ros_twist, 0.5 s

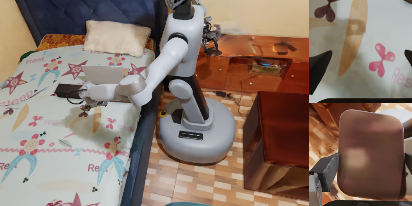R -195 -293 406, -42 49 -76, 78 63 -2, 85. L 468 331 378, 22 -38 -90, -86 -51 0, 98. Camera -147 1185 1489, 18 -64 -75, -98 -21 -6

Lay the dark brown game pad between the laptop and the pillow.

right_twist: {linear: {x: 0.287, y: -0.022, z: -0.005}, angular: {x: -0.17, y: -0.11, z: -0.64}}
right_gripper: {position: 0.044}
left_twist: {linear: {x: 0.000, y: 0.000, z: 0.000}, angular: {x: 0.00, y: 0.00, z: 0.00}}
left_gripper: {position: 0.098}
